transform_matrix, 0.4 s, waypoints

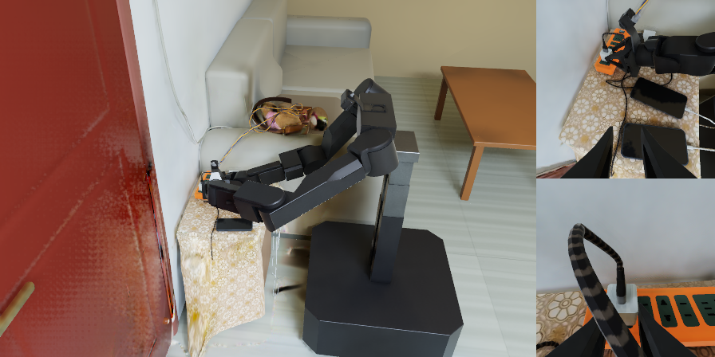R 664 -131 43, 94 -8 -35, -8 -100 -1, 28. L 559 83 185, 21 -76 -61, -96 -26 -1, 26. Camera 162 1500 1239, 11 -82 -56, -99 -14 0
right matrix: 0.344 -0.084 0.935 0.664 -0.039 -0.996 -0.076 -0.131 0.938 -0.010 -0.346 0.043; gripper: 0.028
left matrix: 0.156 -0.965 0.211 0.559 -0.595 -0.262 -0.760 0.083 0.789 -0.007 -0.615 0.185; gripper: 0.026

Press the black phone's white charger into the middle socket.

right matrix: 0.341 -0.082 0.936 0.604 -0.031 -0.997 -0.076 -0.126 0.940 -0.003 -0.342 0.058; gripper: 0.051
left matrix: 0.156 -0.965 0.209 0.559 -0.595 -0.261 -0.760 0.083 0.789 -0.006 -0.615 0.185; gripper: 0.027
